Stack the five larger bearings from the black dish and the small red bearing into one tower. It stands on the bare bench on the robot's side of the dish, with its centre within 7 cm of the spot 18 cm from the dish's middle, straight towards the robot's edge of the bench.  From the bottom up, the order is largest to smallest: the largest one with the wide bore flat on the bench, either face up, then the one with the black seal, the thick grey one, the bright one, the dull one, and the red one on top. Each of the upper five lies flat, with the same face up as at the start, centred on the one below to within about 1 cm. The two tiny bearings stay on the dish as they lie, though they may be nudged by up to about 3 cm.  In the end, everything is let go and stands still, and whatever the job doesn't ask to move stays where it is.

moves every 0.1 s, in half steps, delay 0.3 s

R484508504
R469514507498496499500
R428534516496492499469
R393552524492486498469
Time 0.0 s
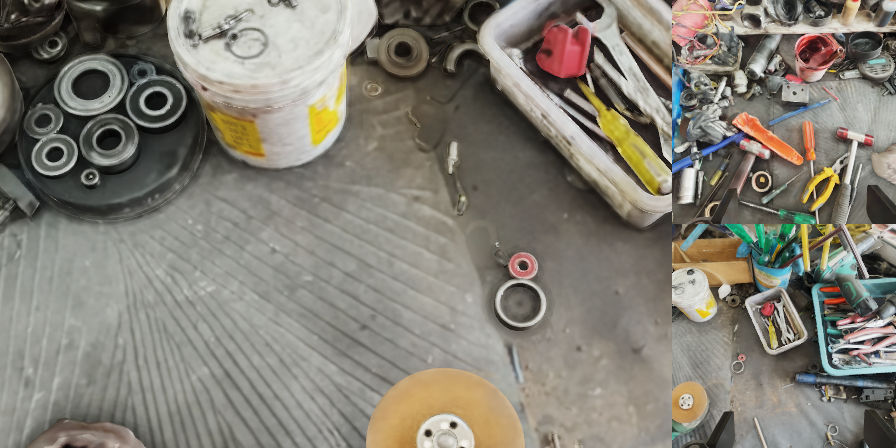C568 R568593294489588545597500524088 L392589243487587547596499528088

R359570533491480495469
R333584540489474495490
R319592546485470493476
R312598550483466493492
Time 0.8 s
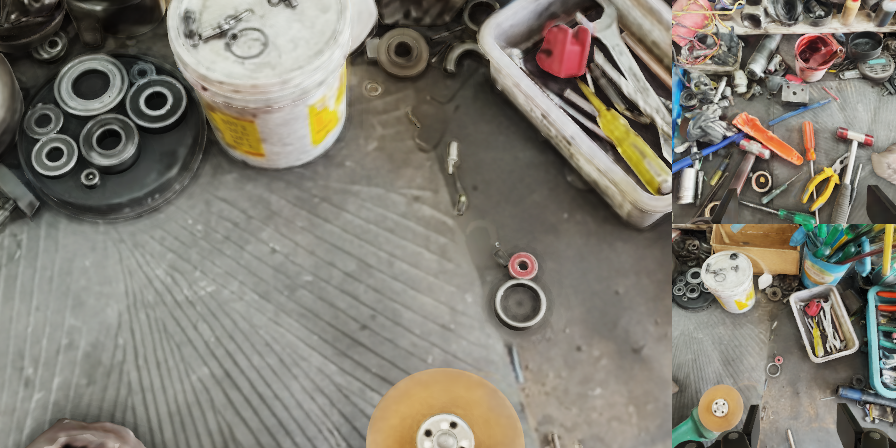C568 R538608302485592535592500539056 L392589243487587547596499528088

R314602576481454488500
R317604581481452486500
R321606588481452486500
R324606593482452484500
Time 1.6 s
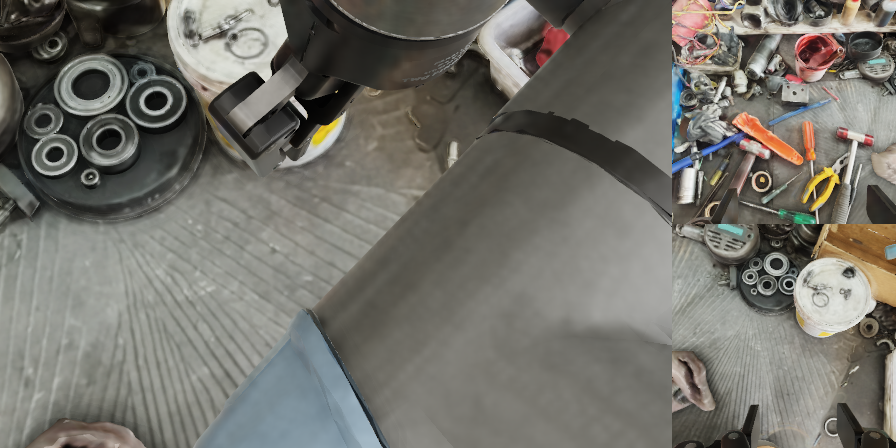C568 R494632320486598514570500571056 L392589243487587547596499528088

R355624619489458482500
R365630622489460482500
R380640621490464484500
R396648617492466485500
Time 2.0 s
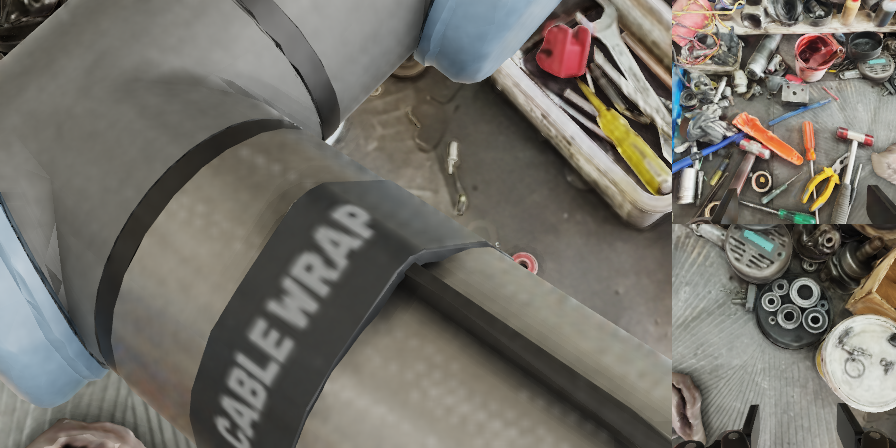C568 R475646334491599506556500583056 L392589243487587547596499528088

R421646595493472488500
R445640578495478490500
R466616550496484493500
R482592532497490495500
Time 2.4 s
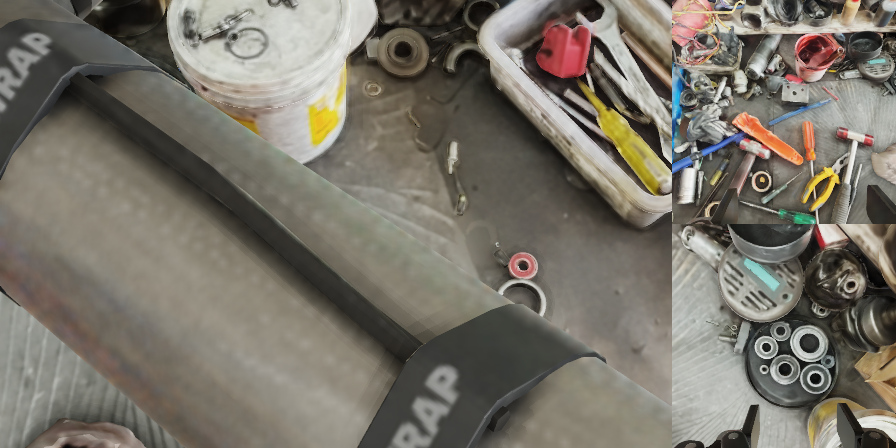C568 R460662348497600502543500590056 L392589243487587547596499528088

R490560518499494498500
R497536510
R498520506
R501510504
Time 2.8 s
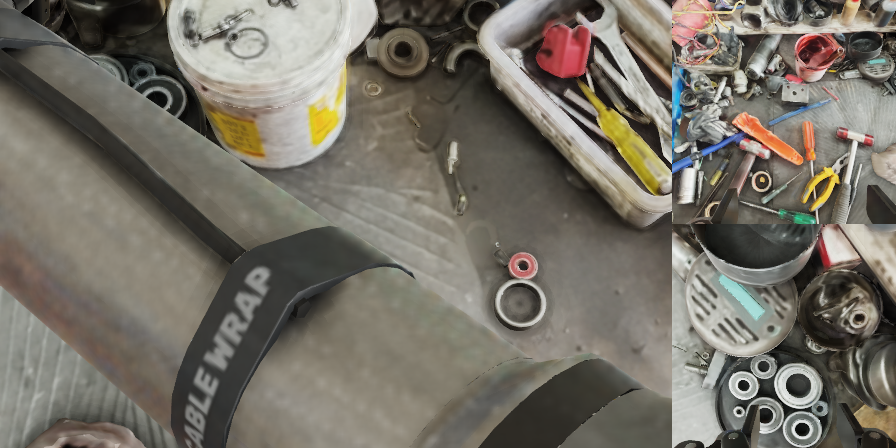C568 R456675353500600500537500593056 L392589243487587547596499528088

R501506502
R501504502
hold
hold
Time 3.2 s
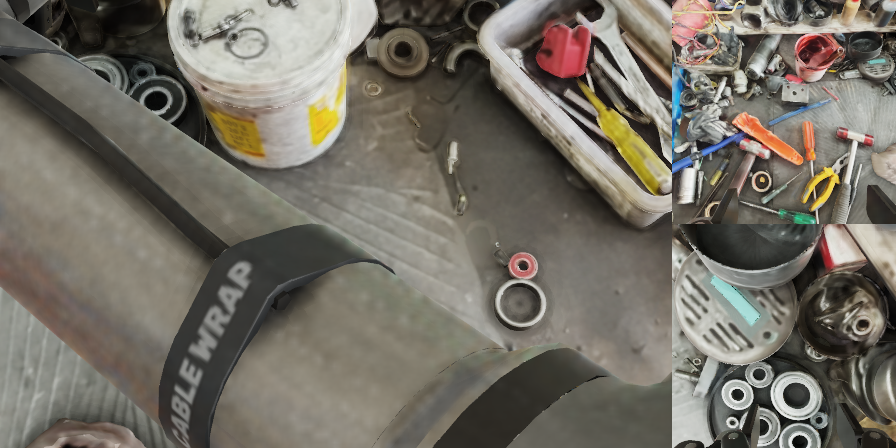C568 R456677354500600500536500593056 L392589243487587547596499528088

hold
hold
hold
hold
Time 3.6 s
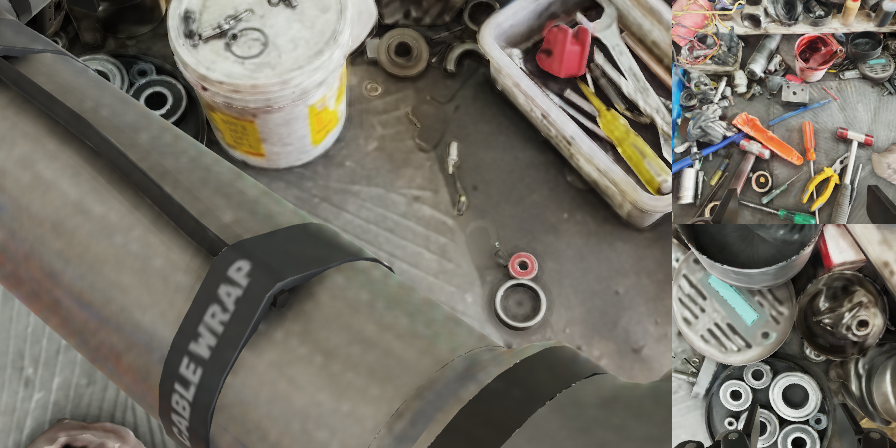C568 R456678354500600500536500593056 L392589243487587547596499528088

R500514500
R502528499500498500500
R502546499
R505558497
R504560499
R502560499
R502550499
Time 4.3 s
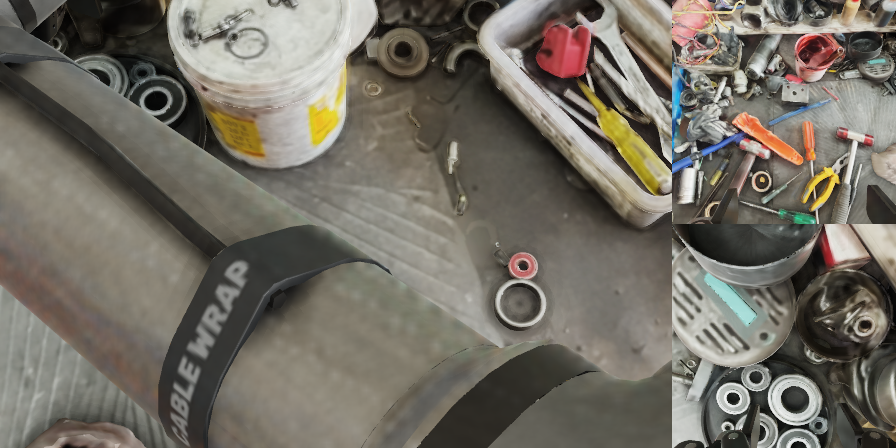C568 R456681354500600500536500593056 L392589243487587547596499528088

R502542499
R502530499
R501522498
R501514498
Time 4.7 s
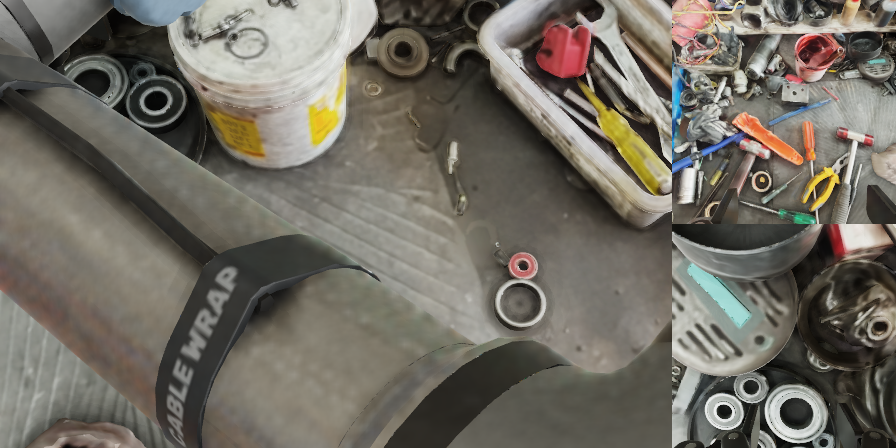C568 R457688354500600500535500594056 L392589243487587547596499528088

R500508500
R500504500
hold
hold
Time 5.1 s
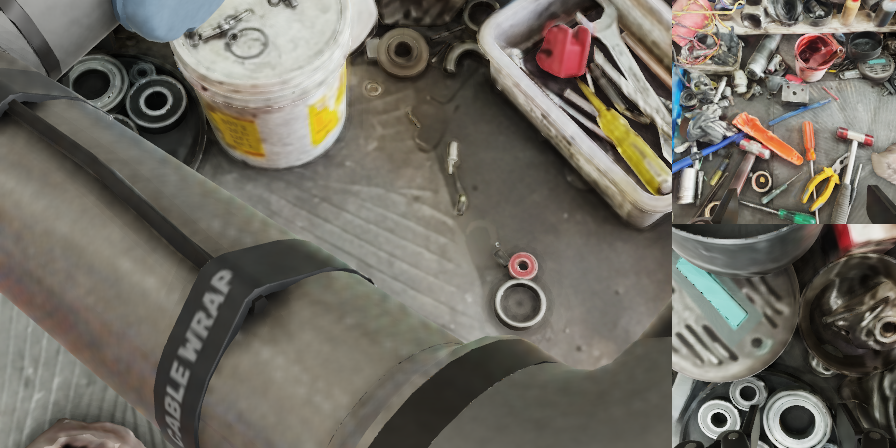C568 R457690354500600500535500594056 L392589243487587547596499528088

hold
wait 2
R500500500500500500460
R500500500500500500460
R500498500500500500460
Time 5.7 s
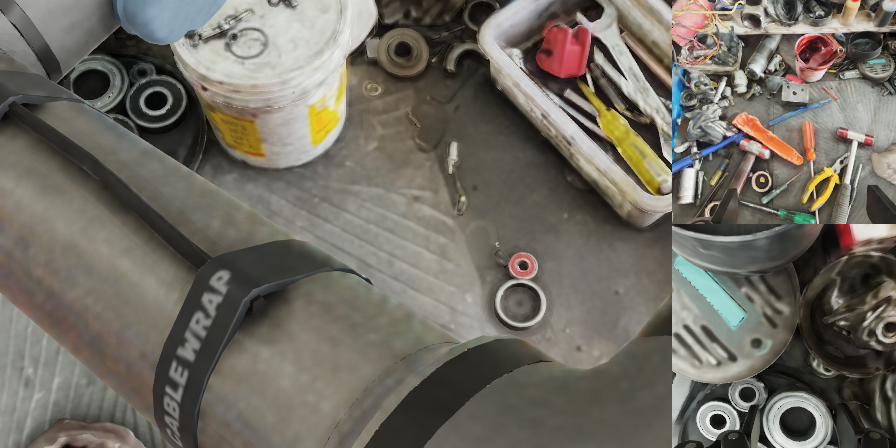C568 R457691354500600500535500594056 L392589243487587547596499528088

hold
R500482500500500500460
R500464500500500500460
R501438498500496500460
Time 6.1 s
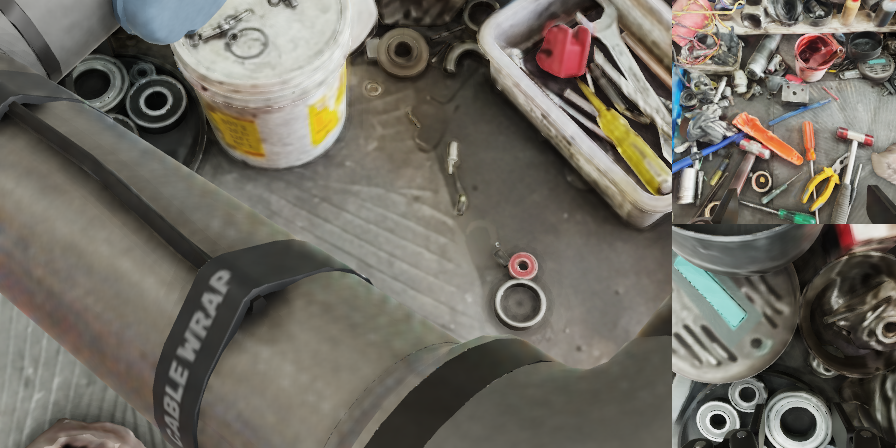C568 R457691354500600500535500594049 L392589243487587547596499528088

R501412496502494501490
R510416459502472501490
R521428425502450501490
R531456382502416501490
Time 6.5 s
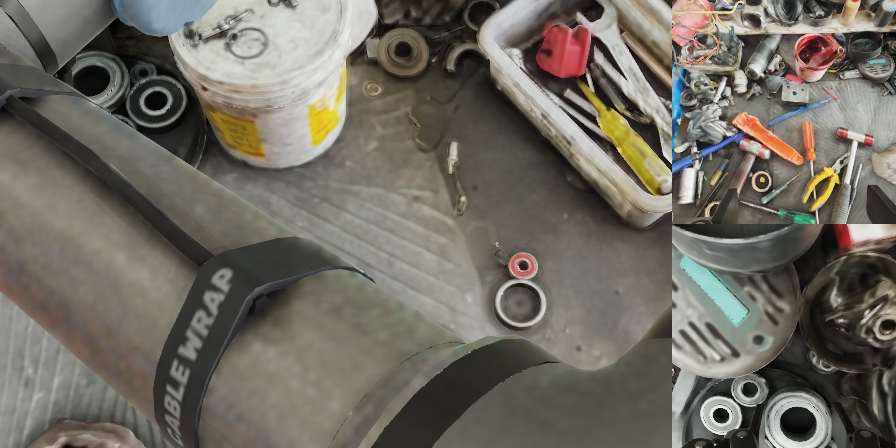C568 R457687354501600499535500594049 L392589243487587547596499528088

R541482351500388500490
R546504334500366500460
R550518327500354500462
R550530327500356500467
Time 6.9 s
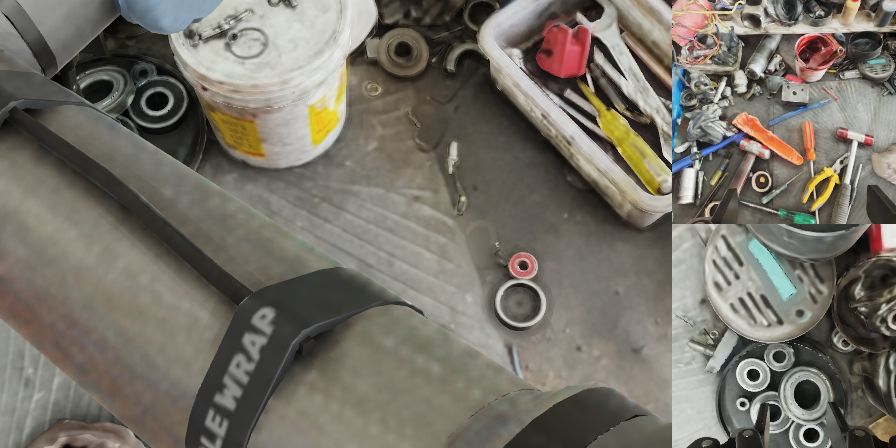C568 R460679344501600500512500599038 L392589243487587547596499528088

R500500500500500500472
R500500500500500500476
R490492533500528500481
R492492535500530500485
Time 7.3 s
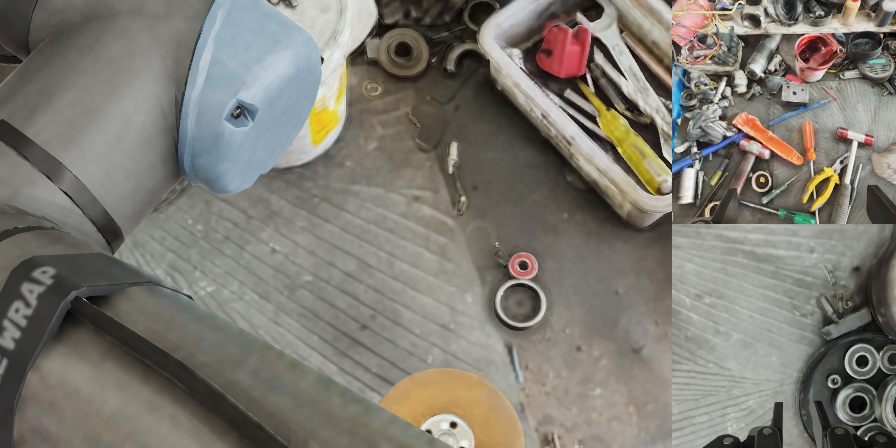C568 R465682325501600500456500590019 L392589243487587547596499528088

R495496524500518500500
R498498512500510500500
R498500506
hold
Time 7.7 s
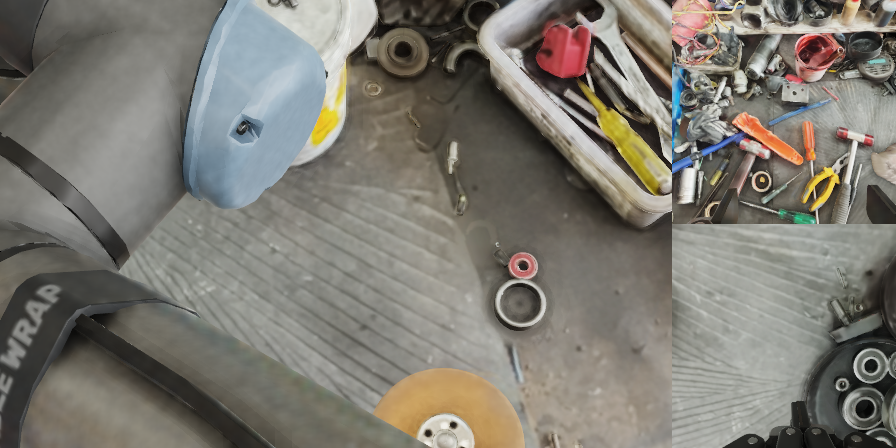C568 R464681328501600500466500594000 L392589243487587547596499528088

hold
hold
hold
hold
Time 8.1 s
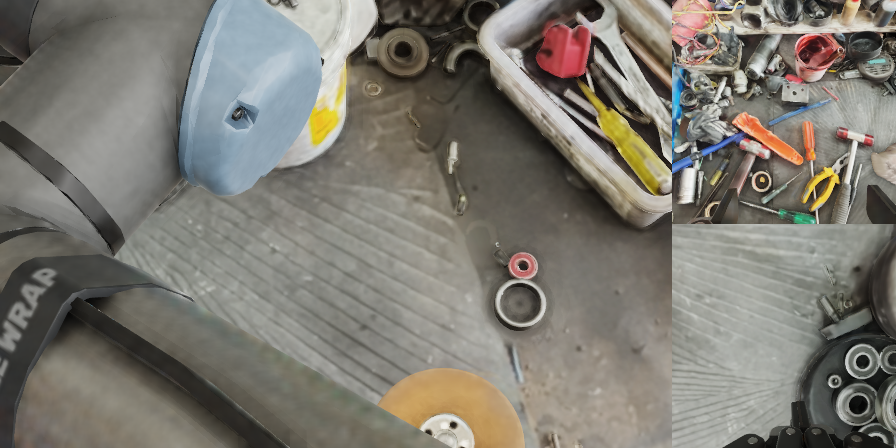C568 R464681329501600500468500595000 L392589243487587547596499528088

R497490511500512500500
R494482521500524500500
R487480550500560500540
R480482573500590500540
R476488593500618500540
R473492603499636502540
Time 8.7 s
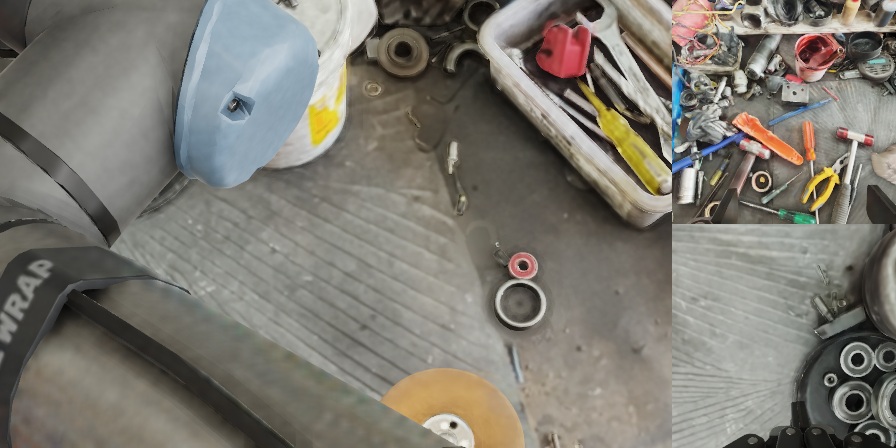C568 R463680331501600500474500597000 L392589243487587547596499528088

R473502603499632502540
R474508599499624502535
R479520575500594500520
R486528554500568500517
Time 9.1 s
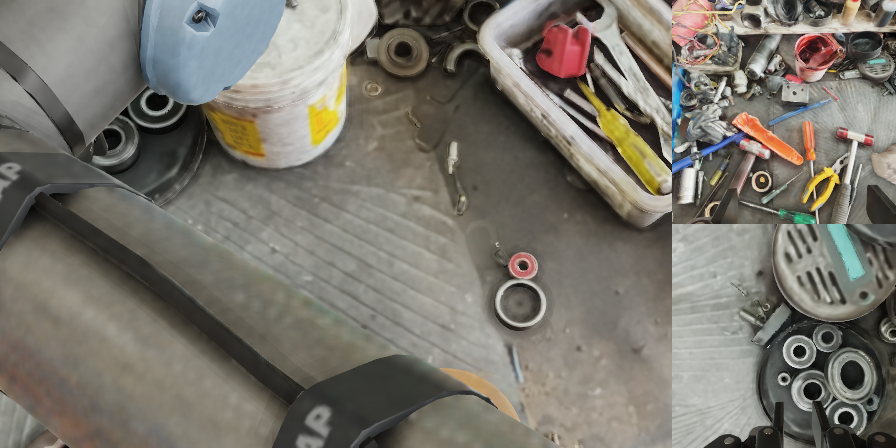C568 R460678342500600500523500597038 L392589243487587547596499528088

R490524533500542500513
R494518519500522500505
R497510510500512500500
R498504506
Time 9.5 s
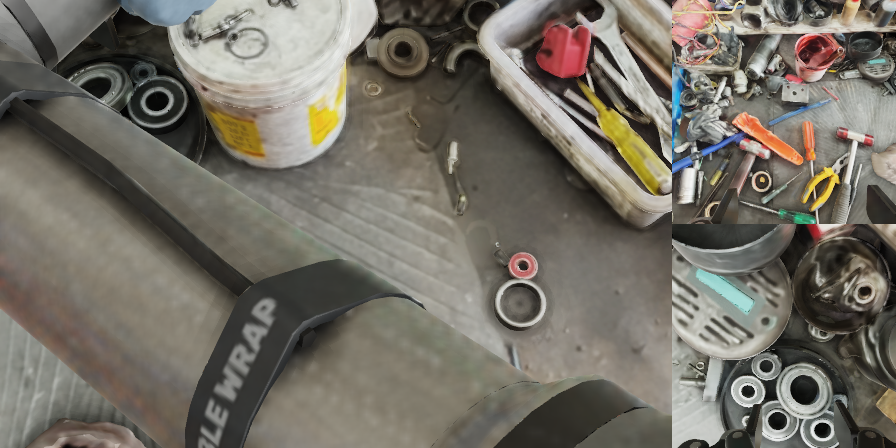C568 R458681350500600500558500582058 L392589243487587547596499528088

hold
hold
hold
hold
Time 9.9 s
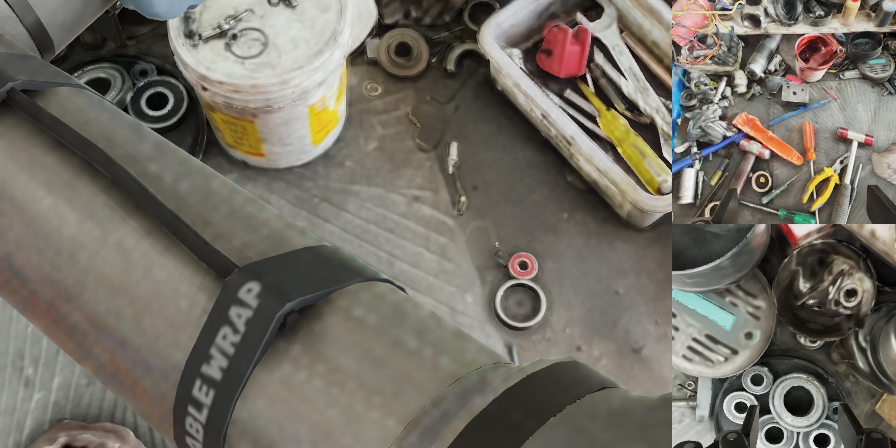C568 R458682352500600500562500579058 L392589243487587547596499528088

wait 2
R500512500505510504500
R499524502508520509500
R499538504510524509500
R499542504509522511500
R499538502506516508500
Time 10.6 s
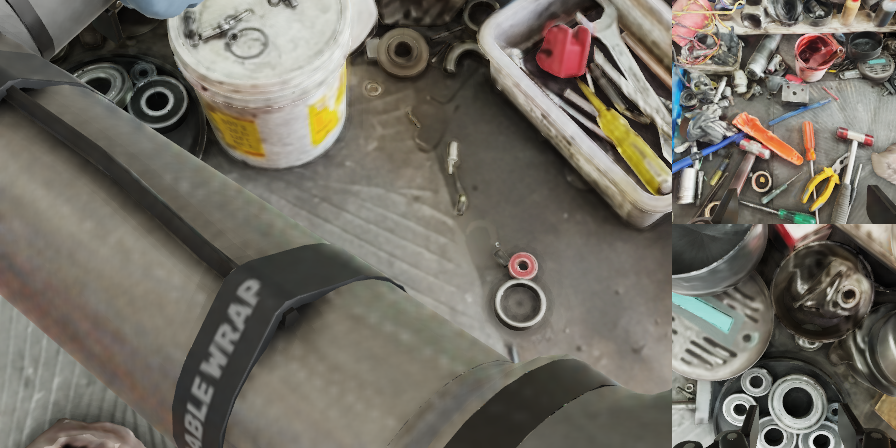C568 R458683352500600500563500577058 L392589243487587547596499528088

R499536502505510506500
R500528500503506503500
R500524500
R501518498
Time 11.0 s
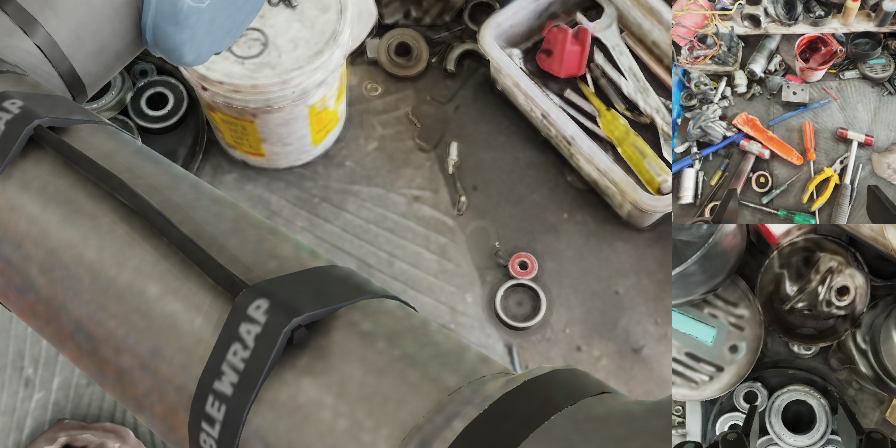C568 R458688352496600504570500572058 L392589243487587547596499528088

R501512498
R501506498
R501504498
hold
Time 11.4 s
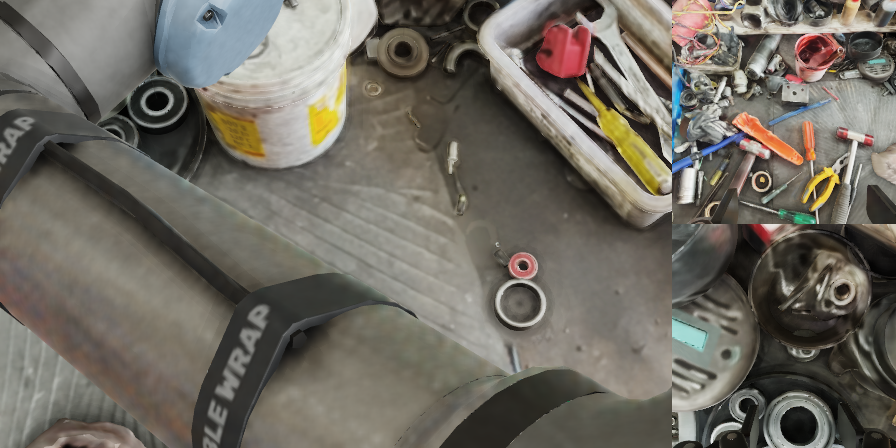C568 R458690353495600505571500571058 L392589243487587547596499528088

hold
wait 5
R500500500500500500460
R500498500500500500460
R500498500500500500460
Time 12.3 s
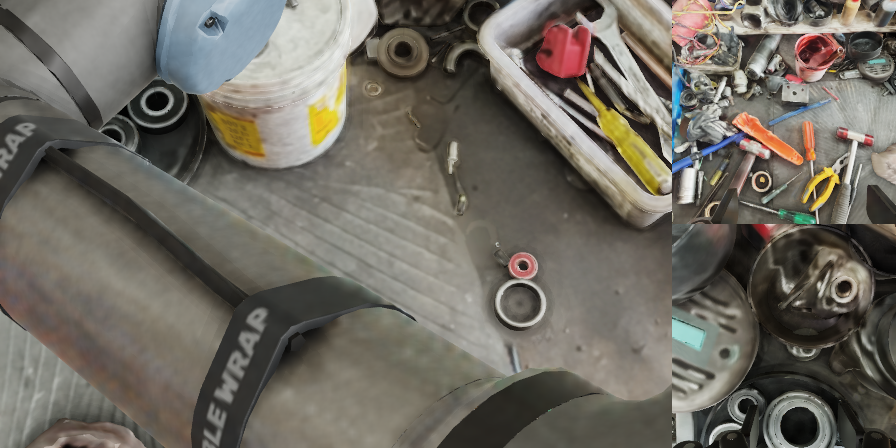C568 R458691352495600505571500571058 L392589243487587547596499528088

R500496500
R500480500500500500460
R500464500500500500460
R493450475503484503460
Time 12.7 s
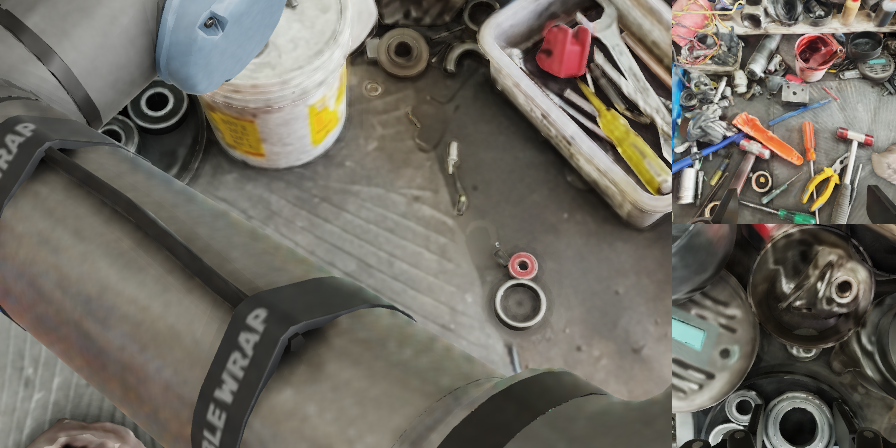C568 R458691352495600505571500571051 L392589243487587547596499528088

R483436451506468508490
R483446403511432518490
R486460360513400525490
R504478334515376534490
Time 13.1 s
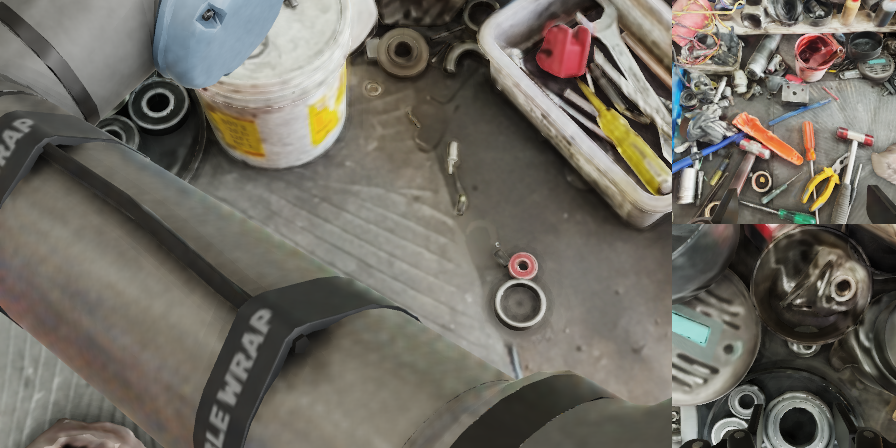C568 R457687351495600505569500573051 L392589243487587547596499528088

R521490318513360539490
R550504321508358542490
R571512327504358543490
R576526360502382536490
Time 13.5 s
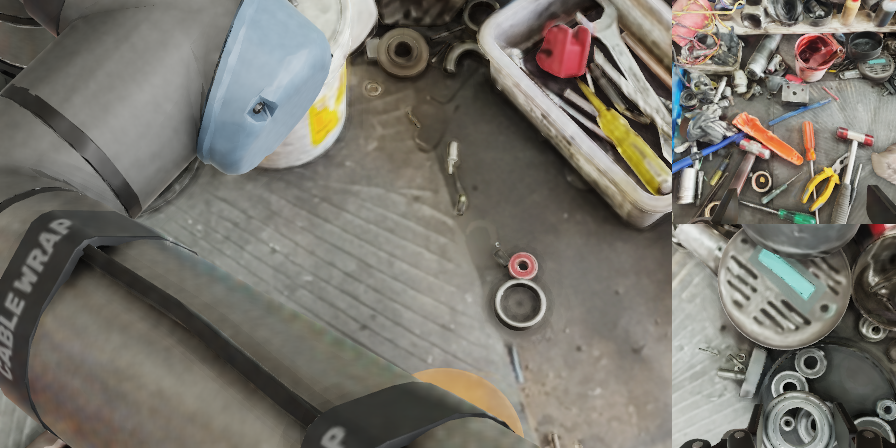C568 R456683335482598505533501594051 L392589243487587547596499528088

R578536392500406529490
R557540429498438520490
R537540459498462512490
R521532479500480508490
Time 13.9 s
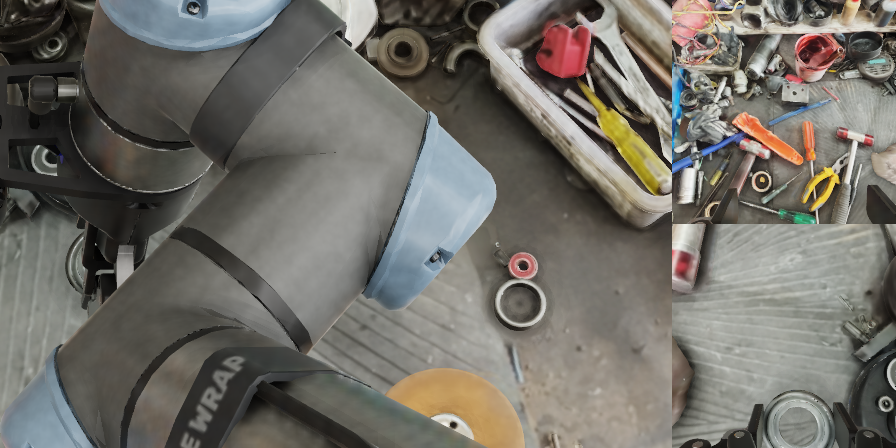C568 R464686315467594491478502598051 L392589243487587547596499528088

R511524491501490504490
R507518496
R504510499
R502504501
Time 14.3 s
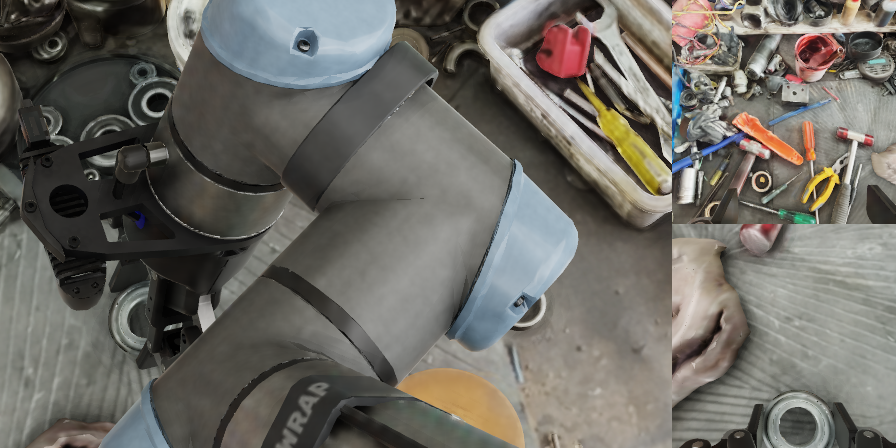C568 R468690310464592485463500593051 L392589243487587547596499528088

hold
hold
hold
R502500501498500499514
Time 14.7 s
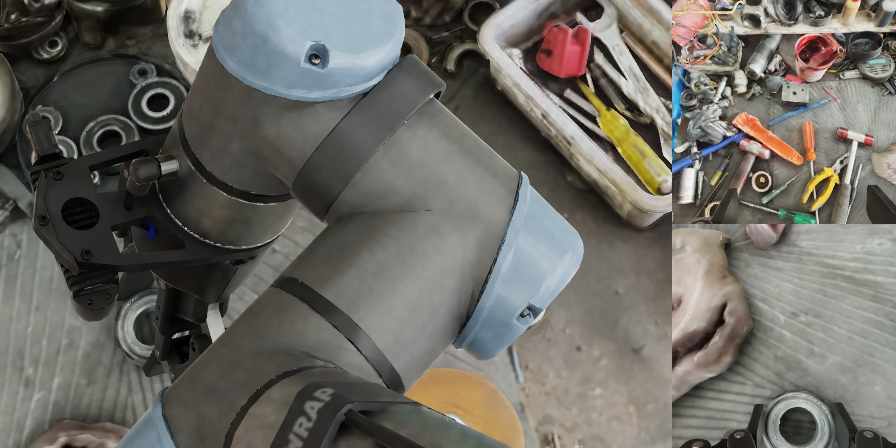C568 R469692310464592485462500593051 L392589243487587547596499528088

R502500501498500499508
R502498501498500499508
R500496500500500500508
R498478501500500500508
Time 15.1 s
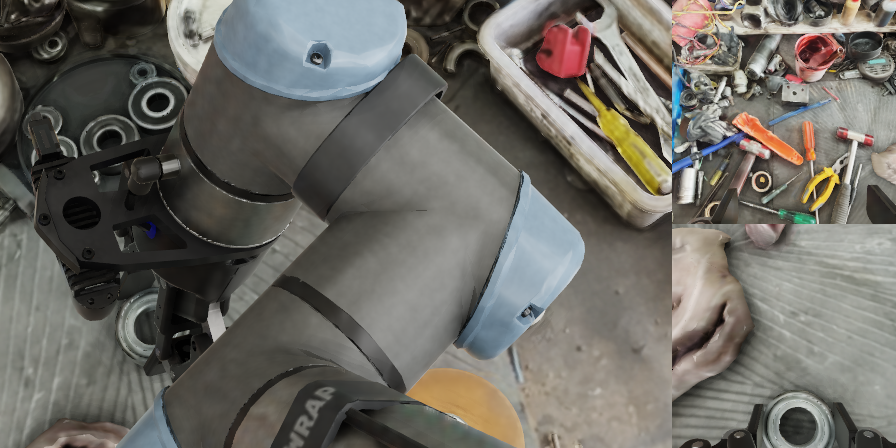C568 R469692310464592485462500593051 L392589243487587547596499528088

R498462501
R491442522505504491500
R487428542508506481500
R482432595518514455500
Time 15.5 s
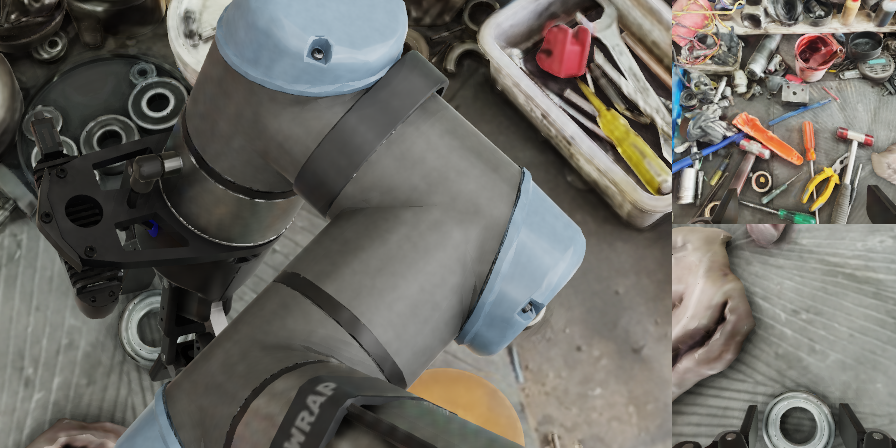C568 R469691310464592484462501593059 L392589243487587547596499528088

R479438638525520430500
R489450676530526409500
R499464696532530395500
R513482686527528402491
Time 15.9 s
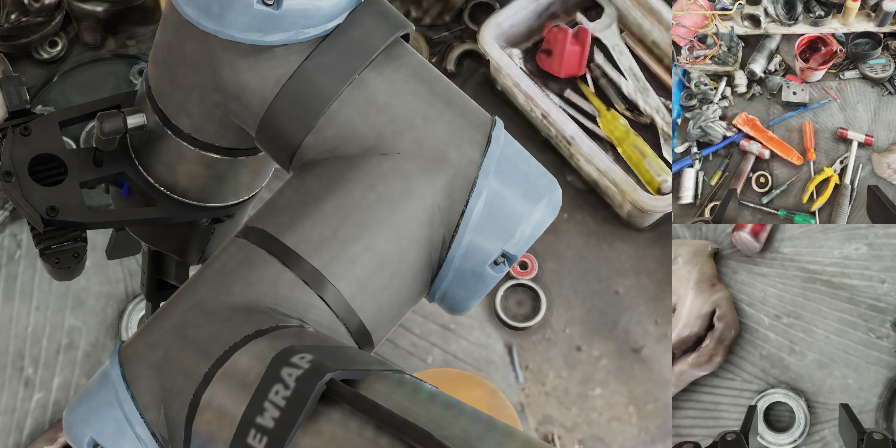C568 R468683317474596490466501594059 L392589243487587547596499528088

R523498666523524415491
R522516620516516440491
R519528577510510459490
R510526543507504477495
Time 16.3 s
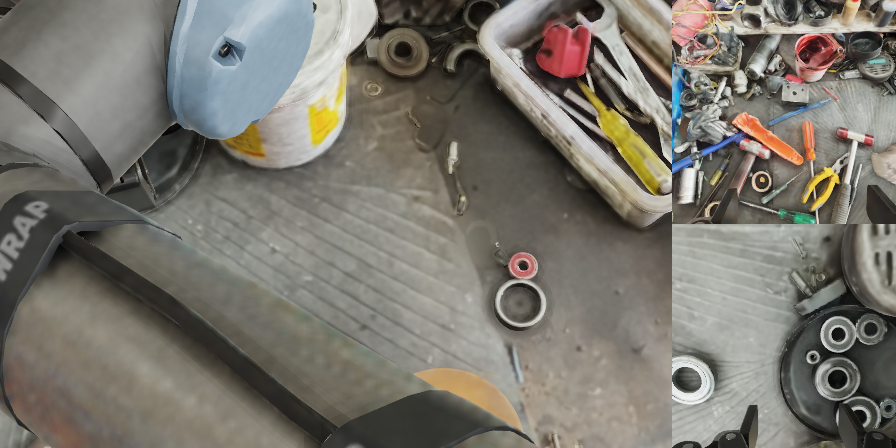C568 R468680340515599502478502598059 L392589243487587547596499528088

R506520523504502487500
R501512511502500494500
R499506504
R498504501
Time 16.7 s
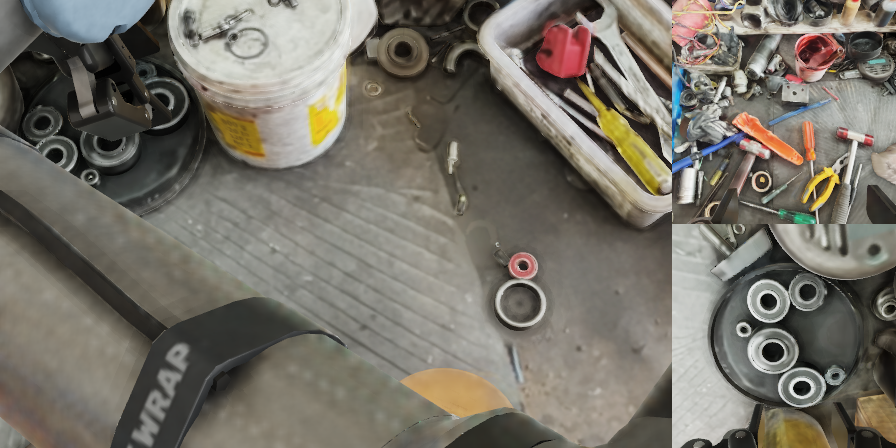C568 R470683349531595505483501598050 L392589243487587547596499528088

hold
hold
hold
hold
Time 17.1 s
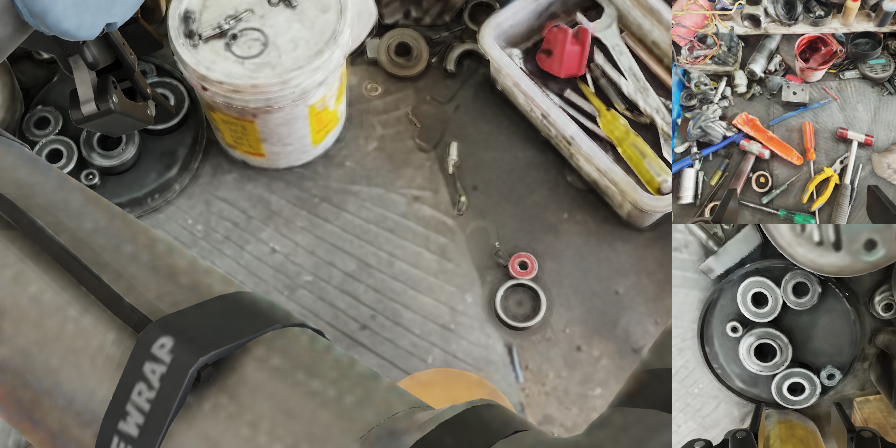C568 R470684350532595505482501598049 L392589243487587547596499528088

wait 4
R502510499501504498500
R504520499501508496500
R506530500501508496500
R506536500501508496500
R504532501501506496500
R502528501
R502522501
R502516501
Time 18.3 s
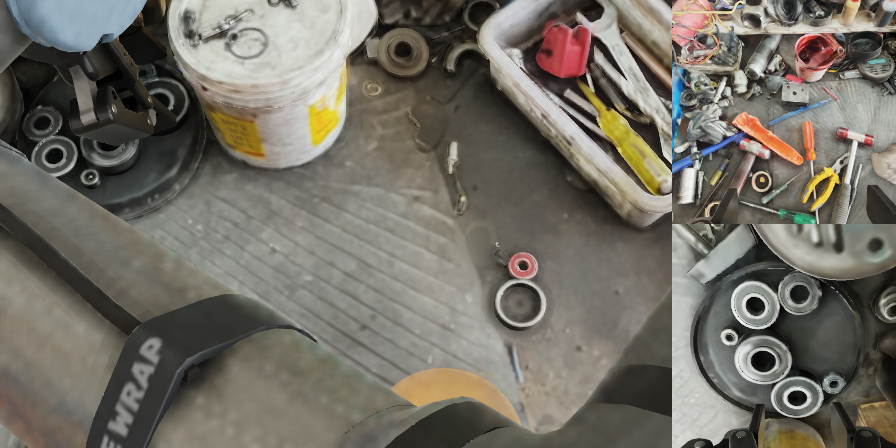C568 R470687350533594505486500599049 L392589243487587547596499528088

R502510499
R502506499
R502504499
R502504499
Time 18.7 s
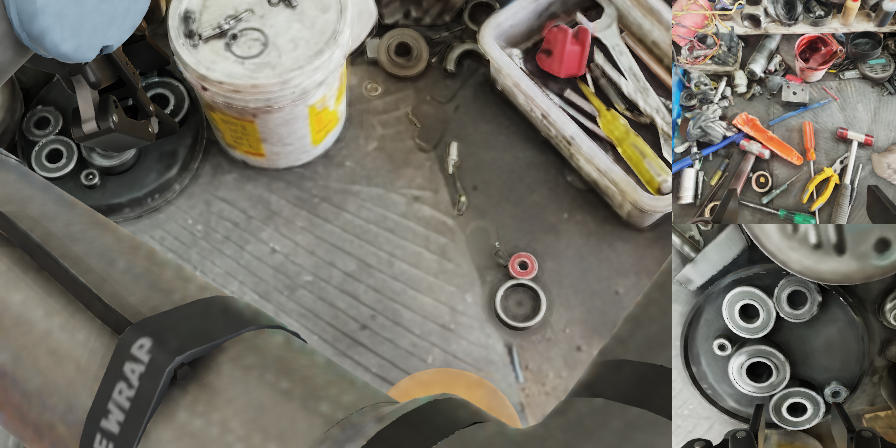C568 R470689350534594505486500599049 L392589243487587547596499528088

hold
hold
hold
hold
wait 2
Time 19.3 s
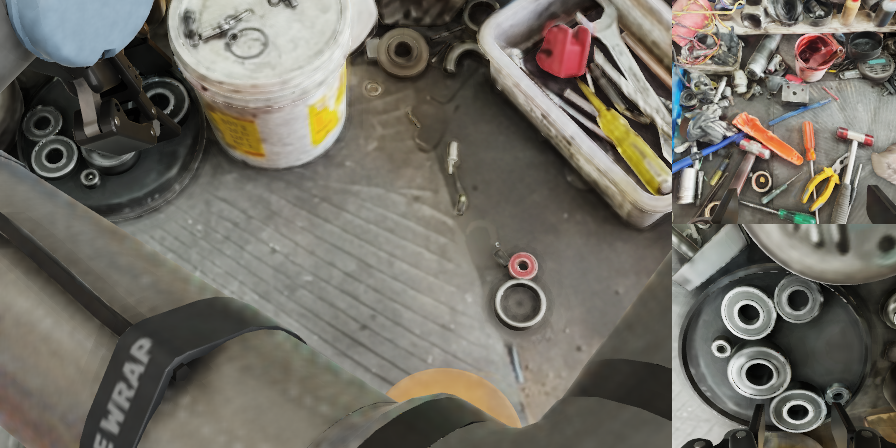C568 R471690350534594505487500599049 L392589243487587547596499528088

R500500500499500502460
R500500500499500502460
R500498500499500502460
R500496500
R500478500500500500460
R500464500500500500460
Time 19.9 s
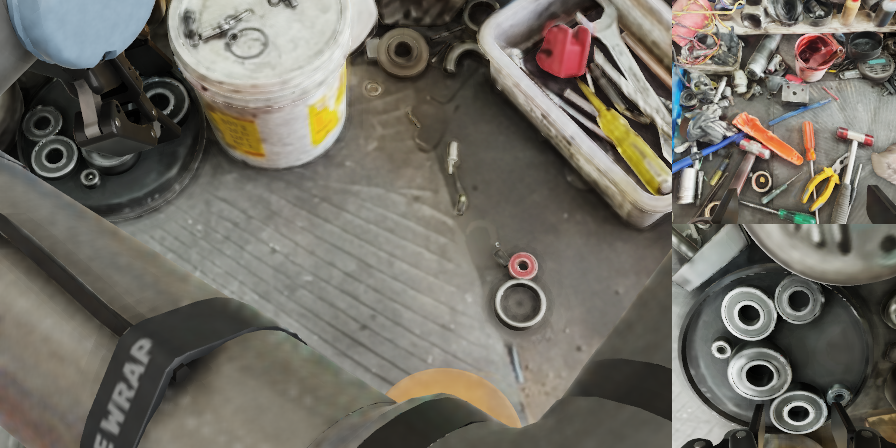C568 R471690350534594504487500599042 L392589243487587547596499528088

R497448497500498500460
R489436495500498500460
R480438463500490500490
R473444431502482501490
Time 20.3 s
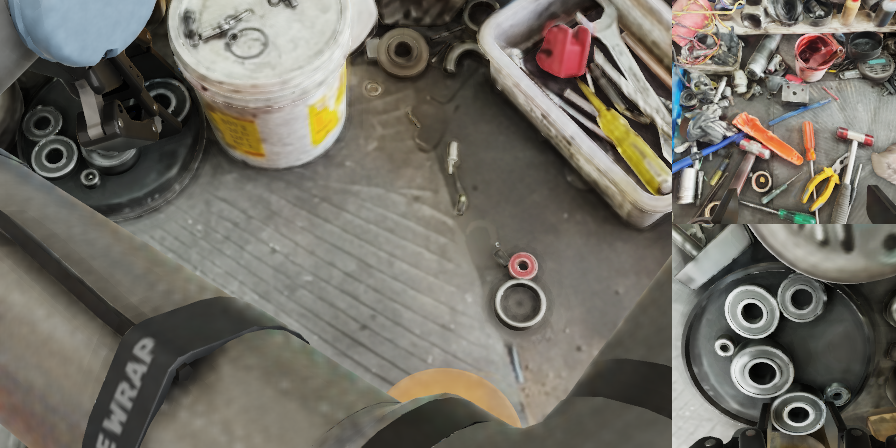C568 R471689349534594504487501599040 L392589243487587547596499528088

R476458386502468501490
R482474351502456501490
R499490330502444501490
R512504320500436500490
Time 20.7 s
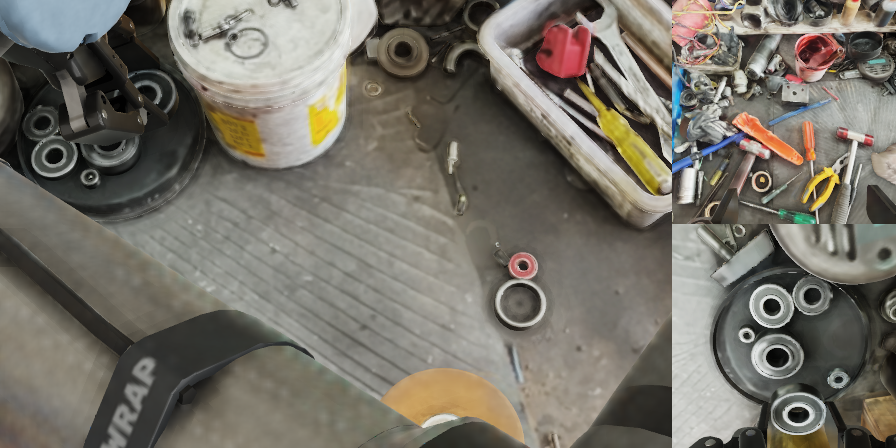C568 R469682344534594506482501598040 L392589243487587547596499528088

R524518338500440500490
R530530359500446500490
R526538399500460500490
R519542430500474500490
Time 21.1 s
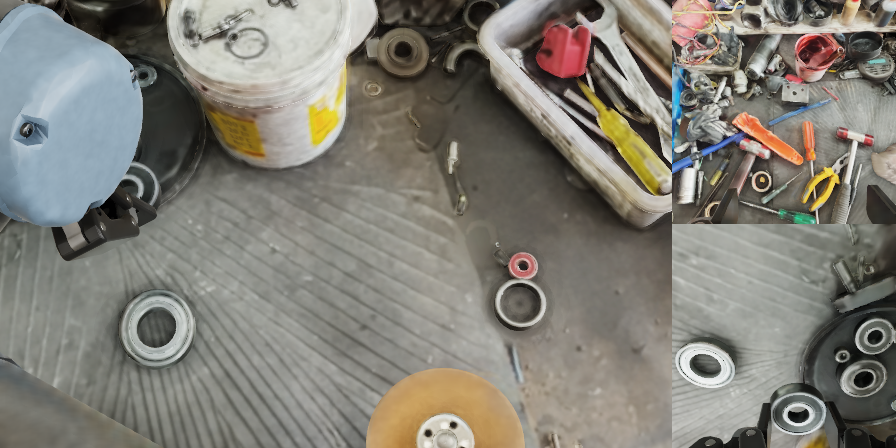C568 R468681324531594513460501592040 L392589243487587547596499528088

R512534460502484501490
R506528479502492501490
R501516490
R499508496
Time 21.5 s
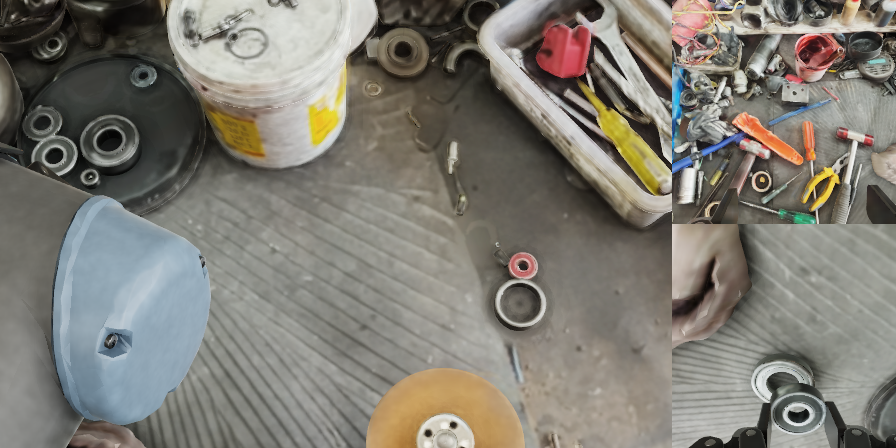C568 R472686312529594518446501584040 L392589243487587547596499528088

hold
hold
hold
hold
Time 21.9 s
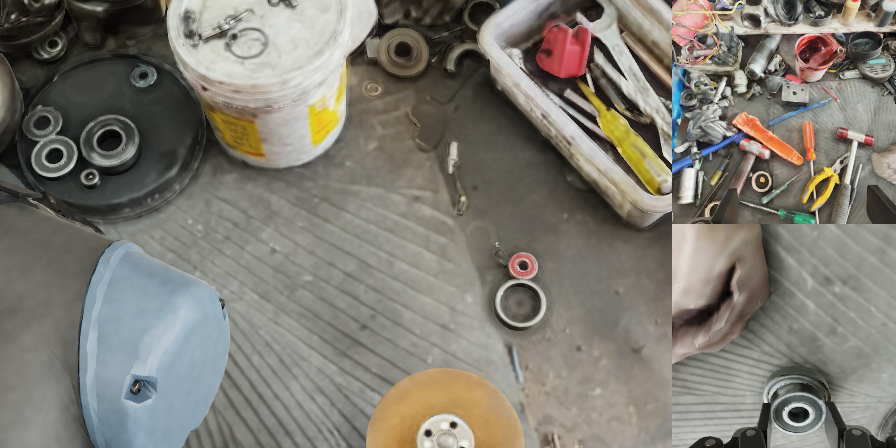C568 R472688311529594519445500583040 L392589243487587547596499528088

R500498500500500500514
R500498500500500500508
R500498500500500500508
R500496500500500500508
